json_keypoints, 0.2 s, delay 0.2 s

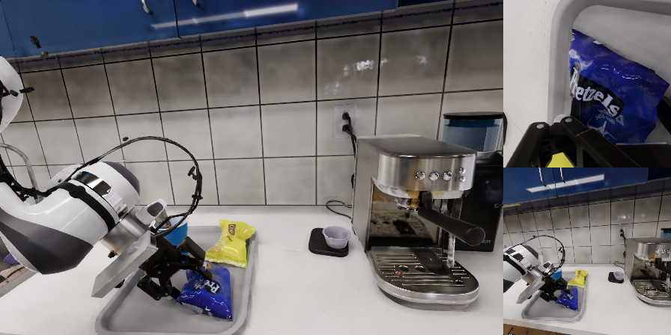R 403 -98 33, 18 -58 -79, -25 75 -61, 74. Camera -3 -337 414, 94 22 -25, 21 -97 -7
{"arm": {"points": [382.0, -28.5, 128.5, 414.9, -134.0, 62.1, 391.6, -62.9, 4.6]}}

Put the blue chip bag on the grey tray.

{"arm": {"points": [382.2, -29.3, 128.3, 416.1, -138.9, 64.5, 391.1, -57.6, 0.4]}}
